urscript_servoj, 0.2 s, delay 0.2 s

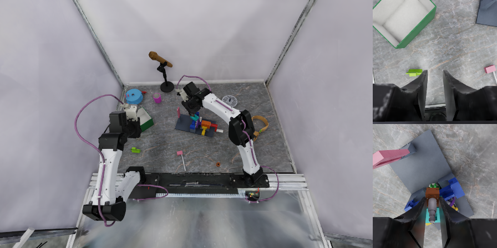R joints 38 124 113 -50 -2 -5, 391 18 128, 33 34 -88, 70 -71 0, 20. L joints 0 46 58 -56 4 4, 216 294 236, 71 -7 -70, -10 -99 -1, 22. Camera -173 0 971, 50 5 -87, 1 -100 -5
servoj([0.6709, 2.1721, 1.9726, -0.8782, -0.0416, -0.0885]) # right
rq_move(196) # right
servoj([-0.0025, 0.8085, 1.0131, -0.9839, 0.0629, 0.0733]) # left
rq_move(188) # left

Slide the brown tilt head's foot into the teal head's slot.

servoj([0.6652, 2.1054, 1.8720, -0.8672, -0.0507, -0.0996]) # right
rq_move(255) # right
